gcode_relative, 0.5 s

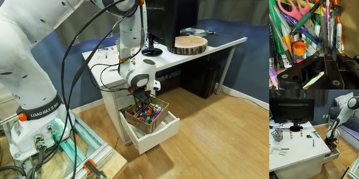R 490 -40 -189, 0 18 -98, 10 98 18, 8. Camera -26 -501 438, 57 58 -58, 67 -74 -9

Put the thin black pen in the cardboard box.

G91 G1 X-0.3 Y0.0 Z-0.2 A0.0 B-0.1 C-0.1 S21.7
